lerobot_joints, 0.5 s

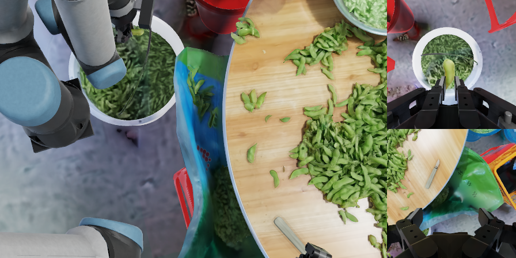R joints -203 -117 115 -89 -90 17, 331 -227 309, 0 -1 -100, -65 -76 0, 85. L joints -166 -64 160 -186 -90 39, 209 418 -86, 1 0 -100, -44 -90 0, 13. Camera 223 -82 1061, 6 18 -98, 95 -30 0
{"right_j1.pos": -203.3, "right_j2.pos": -116.8, "right_j3.pos": 115.4, "right_j4.pos": -89.0, "right_j5.pos": -90.1, "right_j6.pos": 16.9, "right_grip.pos": 100, "left_j1.pos": -166.2, "left_j2.pos": -64.2, "left_j3.pos": 160.0, "left_j4.pos": -186.2, "left_j5.pos": -90.2, "left_j6.pos": 39.5, "left_grip.pos": 16}

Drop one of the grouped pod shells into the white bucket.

{"right_j1.pos": -203.3, "right_j2.pos": -116.8, "right_j3.pos": 115.4, "right_j4.pos": -89.0, "right_j5.pos": -90.1, "right_j6.pos": 16.9, "right_grip.pos": 100, "left_j1.pos": -151.8, "left_j2.pos": -34.5, "left_j3.pos": 154.9, "left_j4.pos": -210.3, "left_j5.pos": -90.0, "left_j6.pos": 67.1, "left_grip.pos": 4}
